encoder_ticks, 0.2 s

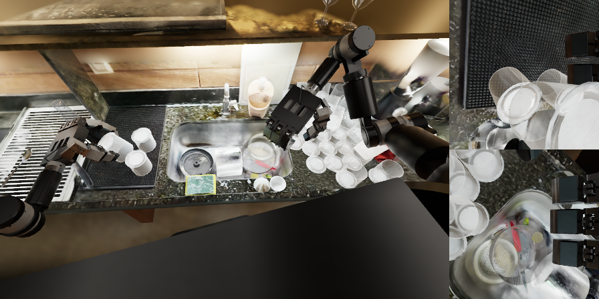R joints 141 -42 -98 -76 -64 -125 118, 371 -370 202, 11 -41 -91, -15 -91 39, 34, tips -112 -66 130, -103 -104 130, -79 -123 129, -56 -142 123. L joints -113 -20 -20 127 49 -70 55, 501 278 186, -9 -47 -88, 87 39 -29, 56, tips -107 55 138, -133 142 133, -94 145 135, -66 157 127. Torso joints 120. Base. Head -14 57. Camera 40 -17 767, 53 -13 -84, -24 -97 0
3648,1565,933,1187,1316,624,3395,34,-112,-66,130,-103,-104,130,-79,-123,129,-56,-142,123,758,1820,1825,3495,2608,1252,2678,56,-107,55,138,-133,142,133,-94,145,135,-66,157,127,120,0,0,2048,1886,2700

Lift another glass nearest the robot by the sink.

3638,1575,934,1188,1321,622,3377,33,-113,-66,130,-103,-104,130,-79,-123,129,-56,-142,123,737,1820,1847,3495,2604,1229,2717,54,-107,55,138,-132,141,134,-94,145,135,-66,157,127,120,0,0,2048,1887,2699
